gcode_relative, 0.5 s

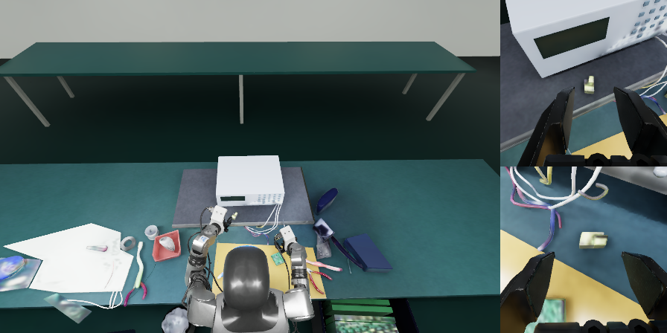R 327 -169 47, 65 30 -70, 40 -92 -2, 64. L 376 87 205, 78 -37 -51, -43 -90 1, 37. Camera -127 14 1111, 66 -4 -75, -4 -100 1

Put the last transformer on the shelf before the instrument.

T1 G91 G1 X5.4 Y-0.7 Z-0.8 A0.1 B-0.2 C0.0 S62.9
T2 G91 G1 X0.0 Y0.0 Z0.0 A0.0 B0.0 C0.0 S38.2
